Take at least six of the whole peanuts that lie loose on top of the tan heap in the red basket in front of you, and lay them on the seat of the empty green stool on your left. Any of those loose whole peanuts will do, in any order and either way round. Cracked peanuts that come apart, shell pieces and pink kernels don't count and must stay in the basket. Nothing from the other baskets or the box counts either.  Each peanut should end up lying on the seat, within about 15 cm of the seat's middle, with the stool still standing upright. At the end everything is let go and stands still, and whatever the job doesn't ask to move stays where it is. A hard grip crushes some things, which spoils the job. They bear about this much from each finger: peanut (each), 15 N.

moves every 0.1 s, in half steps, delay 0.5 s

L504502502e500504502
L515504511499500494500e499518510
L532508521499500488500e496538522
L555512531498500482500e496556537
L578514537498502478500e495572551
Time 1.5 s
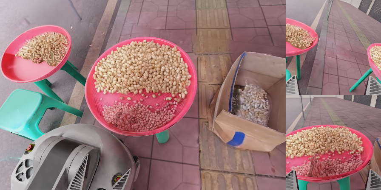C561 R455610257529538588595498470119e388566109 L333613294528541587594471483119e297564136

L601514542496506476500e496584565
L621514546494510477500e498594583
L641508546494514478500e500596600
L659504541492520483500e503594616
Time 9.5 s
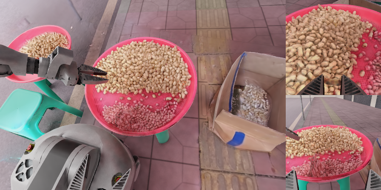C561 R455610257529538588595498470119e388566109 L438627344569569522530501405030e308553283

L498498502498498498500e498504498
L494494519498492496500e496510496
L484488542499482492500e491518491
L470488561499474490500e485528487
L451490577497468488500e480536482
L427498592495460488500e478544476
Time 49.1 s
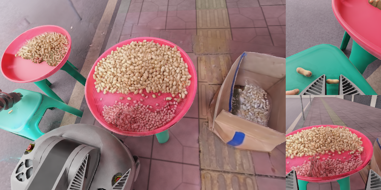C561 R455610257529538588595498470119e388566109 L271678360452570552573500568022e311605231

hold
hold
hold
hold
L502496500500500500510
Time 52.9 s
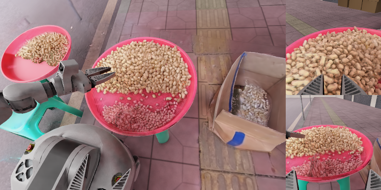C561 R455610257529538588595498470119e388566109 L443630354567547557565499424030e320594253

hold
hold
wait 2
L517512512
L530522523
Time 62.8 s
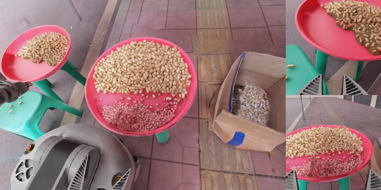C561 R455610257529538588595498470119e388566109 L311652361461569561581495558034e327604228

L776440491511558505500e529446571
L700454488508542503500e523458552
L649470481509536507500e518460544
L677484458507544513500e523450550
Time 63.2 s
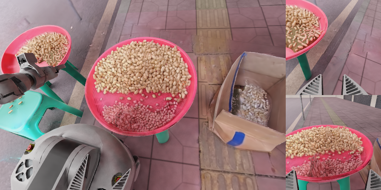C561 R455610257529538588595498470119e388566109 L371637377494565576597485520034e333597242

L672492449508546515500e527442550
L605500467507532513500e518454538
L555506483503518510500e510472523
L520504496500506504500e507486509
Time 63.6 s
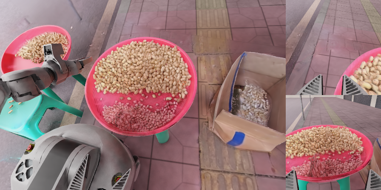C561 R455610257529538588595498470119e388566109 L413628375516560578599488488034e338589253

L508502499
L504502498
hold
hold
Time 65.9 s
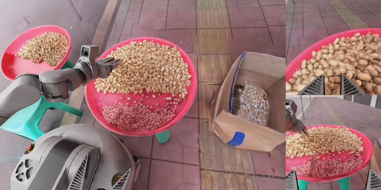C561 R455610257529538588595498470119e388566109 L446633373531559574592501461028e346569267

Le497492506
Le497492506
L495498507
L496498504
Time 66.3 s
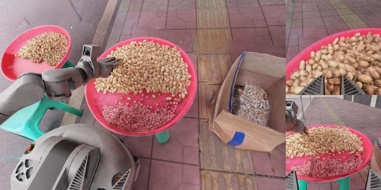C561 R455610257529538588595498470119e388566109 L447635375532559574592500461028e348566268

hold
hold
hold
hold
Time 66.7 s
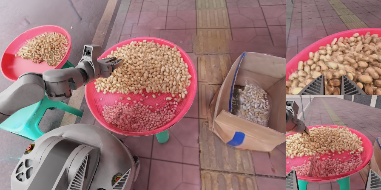C561 R455610257529538588595498470119e388566109 L448634375532559574592500460028e348565269

hold
hold
L500500500500500500491
L500500500500500500491
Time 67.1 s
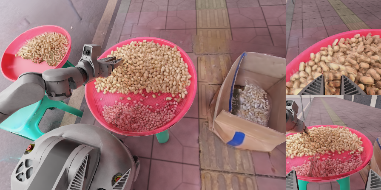C561 R455610257529538588595498470119e388566109 L448634375532559574592500461028e348565269

hold
hold
hold
hold
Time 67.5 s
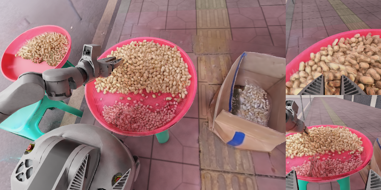C561 R455610257529538588595498470119e388566109 L448634375532559574592500461026e348565269

L500496500
L500492500
L496482498
L494474497
L469456491498516500500
L448440487498532500500
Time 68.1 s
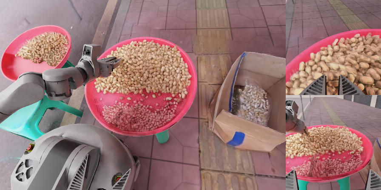C561 R455610257529538588595498470119e388566109 L447634375532559574592500461021e348565269

L427436491500538502500
L423438492500538502500
L447462497502522502500e418484524
L470488505502506504500e467488511
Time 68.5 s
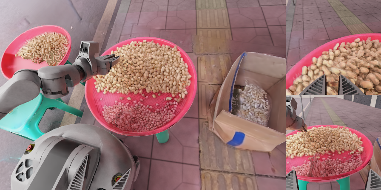C561 R455610257529538588595498470119e388566109 L447629375533559574591500459021e343566270

L494498503
L498494502
hold
hold
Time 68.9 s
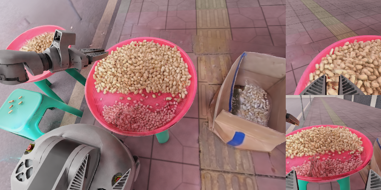C561 R455610257529538588595498470119e388566109 L436617372550559563579499438021e323570275

hold
hold
hold
hold
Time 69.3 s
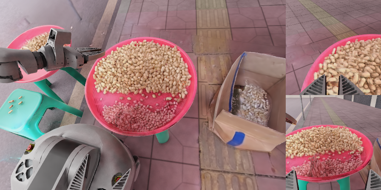C561 R455610257529538588595498470119e388566109 L434616372551559563578500437021e320569276

L498500502500498496500e500508496
L485502512499490492500e496524484
L462512522497478486500e495548468
L427528533494464480500e491570449
L383552538492452477500e483588429
L329586535490442479500e479598410
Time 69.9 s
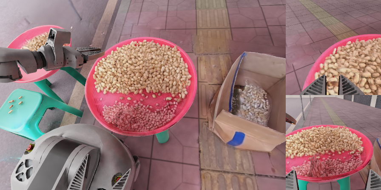C561 R455610257529538588595498470119e388566109 L434615373551559563578500437021e319570275

L271622523486432483500e475600390
L216658492481424490500e473594374
L321612477485454495500e484556417
L300622449484452500500e483548411
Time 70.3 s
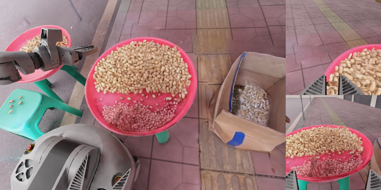C561 R455610257529538588595498470119e388566109 L422616380544555571588490454021e318579268

L206646416482432504500e476554384
L282616425485450508500e481538411
L301610393483456510500e483528413
L237612357481444514500e480526395
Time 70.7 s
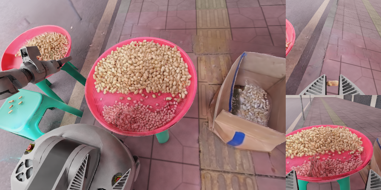C561 R455610257529538588595498470119e388566109 L375637385514558580598479499021e313596249

L308586386485460512500e484518421
L354564388489468509500e489510433
L342552383489466511500e489508433
L367544395489472511500e491506445
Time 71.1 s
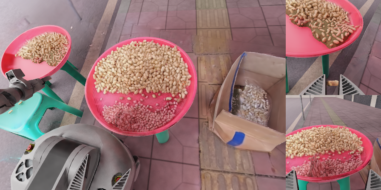C561 R455610257529538588595498470119e388566109 L330659373484566574592483535021e309604232

L455520452494490505500e496502476
L489506487
L496500496
hold
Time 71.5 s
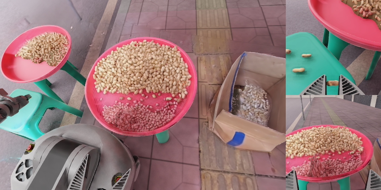C561 R455610257529538588595498470119e388566109 L290674350458570559579495562021e307608218

hold
hold
hold
hold
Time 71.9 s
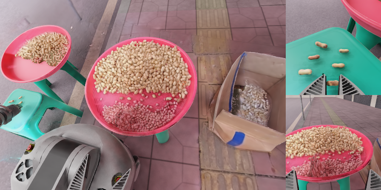C561 R455610257529538588595498470119e388566109 L279678341452570552574500568021e306608212

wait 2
L500496500502500500510
L502492500502500500510
L502484502500500500507
L504476502e528502501
L504440502e538502500
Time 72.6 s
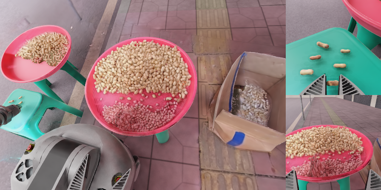C561 R455610257529538588595498470119e388566109 L278678341451570552573500568021e306608212

L510408503
L504432504
L504476502
L504500500
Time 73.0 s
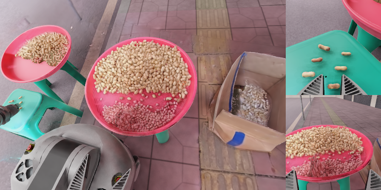C561 R455610257529538588595498470119e388566109 L277675340450569552573500568030e306608212

hold
hold
hold
hold
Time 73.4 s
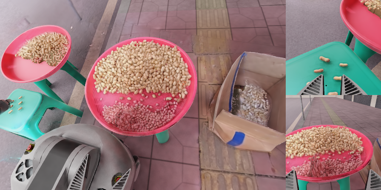C561 R455610257529538588595498470119e388566109 L278663341451569553573500568030e311608212

hold
hold
hold
hold
hold
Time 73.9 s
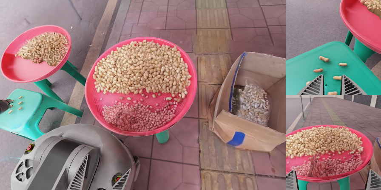C561 R455610257529538588595498470119e388566109 L278662341451569553573500568030e311608212

hold
hold
hold
hold
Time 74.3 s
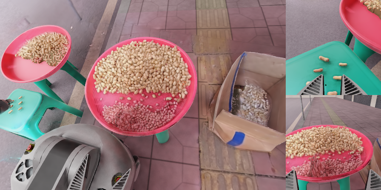C561 R455610257529538588595498470119e388566109 L278662341451570553573500568030e311608212

hold
hold
hold
hold
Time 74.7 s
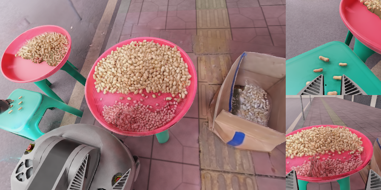C561 R455610257529538588595498470119e388566109 L278662341451570553573500568030e311608212

done
